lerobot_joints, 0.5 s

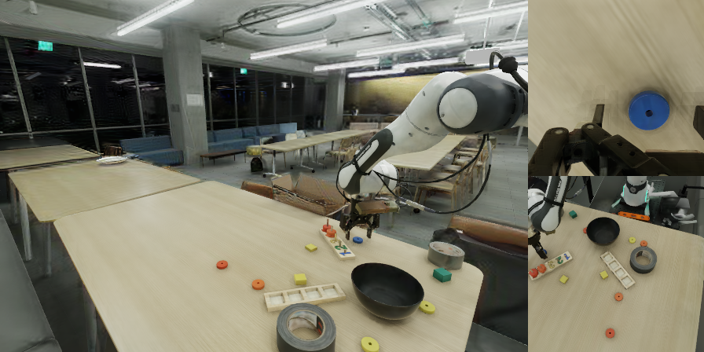R joints -17 34 -13 -105 11 139 0, 567 -323 14, 0 0 -100, 61 79 0, 79. Camera 189 554 508, 69 -68 -26, -71 -71 -1
{"j1.pos": -17.2, "j2.pos": 34.3, "j3.pos": -13.5, "j4.pos": -104.7, "j5.pos": 11.3, "j6.pos": 139.3, "j7.pos": 0.3, "grip.pos": 94}

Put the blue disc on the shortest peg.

{"j1.pos": -17.2, "j2.pos": 34.4, "j3.pos": -13.6, "j4.pos": -104.4, "j5.pos": 11.5, "j6.pos": 139.1, "j7.pos": 0.6, "grip.pos": 42}
